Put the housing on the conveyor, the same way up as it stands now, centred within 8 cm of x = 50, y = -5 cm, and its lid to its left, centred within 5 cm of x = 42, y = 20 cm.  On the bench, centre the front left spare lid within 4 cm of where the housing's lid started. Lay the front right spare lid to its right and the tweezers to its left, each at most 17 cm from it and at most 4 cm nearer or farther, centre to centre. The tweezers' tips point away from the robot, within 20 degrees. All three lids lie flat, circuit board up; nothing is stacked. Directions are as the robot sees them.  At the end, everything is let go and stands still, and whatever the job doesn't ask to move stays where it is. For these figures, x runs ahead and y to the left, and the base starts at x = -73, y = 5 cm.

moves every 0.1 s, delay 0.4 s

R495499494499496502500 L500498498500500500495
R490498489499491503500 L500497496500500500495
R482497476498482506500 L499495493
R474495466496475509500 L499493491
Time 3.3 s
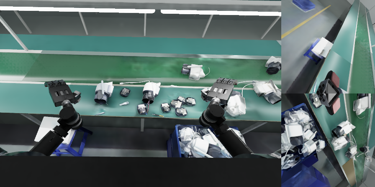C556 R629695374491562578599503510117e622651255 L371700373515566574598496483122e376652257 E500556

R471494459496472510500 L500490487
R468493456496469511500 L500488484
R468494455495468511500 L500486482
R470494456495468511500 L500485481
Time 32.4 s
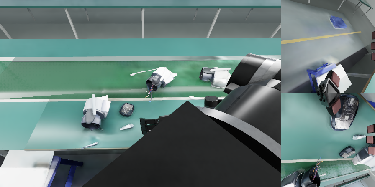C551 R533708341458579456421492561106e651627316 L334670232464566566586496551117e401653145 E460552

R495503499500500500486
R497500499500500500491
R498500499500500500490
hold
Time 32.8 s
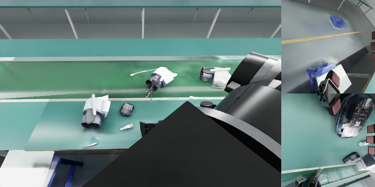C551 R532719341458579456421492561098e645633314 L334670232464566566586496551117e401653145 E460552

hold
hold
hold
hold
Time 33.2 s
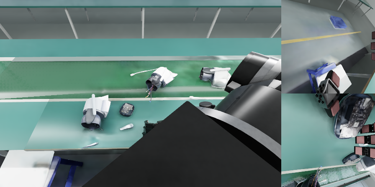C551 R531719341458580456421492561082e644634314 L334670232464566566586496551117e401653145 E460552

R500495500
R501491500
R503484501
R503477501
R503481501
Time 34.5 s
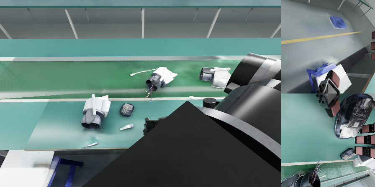C551 R532709341458579456421492561082e650628315 L334670232464566566586496551117e401653145 E460552

R481500538500509500500
R477499546500511501500
R475499551500512501500
R474499552500512500500
R473499552501512500500
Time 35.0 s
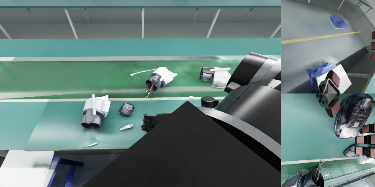C551 R529710350455579459426492567082e647631316 L334670232464566566586496551117e401653145 E460552

R473498552501512500500
R473498551500512501500
R474498551501512501500
R474499551500512500500
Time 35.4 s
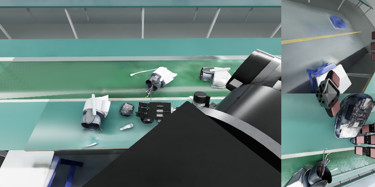C551 R519710371448579468439493579082e637637321 L334670232464566566586496551117e401653145 E460552

R473499552500512500500
R472498552501512500500
R472498551500512501500
R473498551500512501500
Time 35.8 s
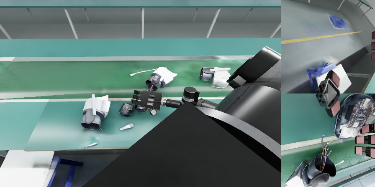C551 R508710394443579478455492589082e624644328 L334670232464566566586496551117e401653145 E460552

R474500550500512500500
R474502548500512500500
R481514531500507501500
R489527514500503501500
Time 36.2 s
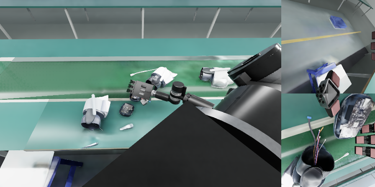C551 R498710416440579489473492596082e607647336 L334670232464566566586496551117e401653145 E460552

R496525504
R498517499
R499508500
R499502500
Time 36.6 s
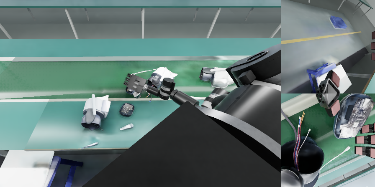C551 R490714433440580498485491598082e587649340 L334670232464566566586496551117e401653145 E460552

hold
hold
hold
R502500498500500500522
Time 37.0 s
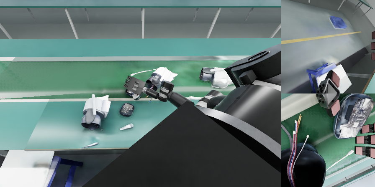C551 R489720434439579498487492599082e579649339 L334670232464566566586496551117e401653145 E460552

R505500496500500500522
R504500497500500500508
R502501499
hold
hold
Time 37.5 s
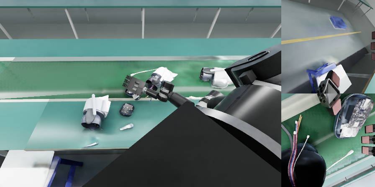C551 R489720433439579498487492599100e580649338 L334670232464566566586496551117e401653145 E460552

hold
hold
R500493500
R500485500
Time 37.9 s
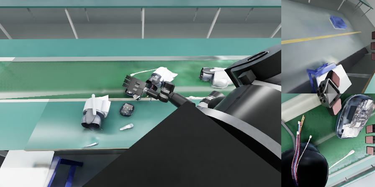C551 R490720432439579498487492599104e581649338 L334670232464566566586496551117e401653145 E460552

R501471500
R502459500
R520466485501496499500
R538478470502492499500
R549492463501492498500
R551499461500492499500
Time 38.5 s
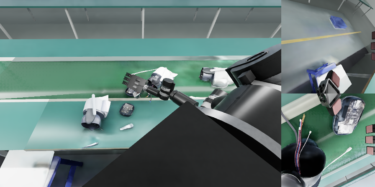C551 R490711432438579498487493599104e590648339 L334670232464566566586496551117e401653145 E460552

R552501460500492500500
R553502460500492500500
R552502459499492499500
R552501459499493499500
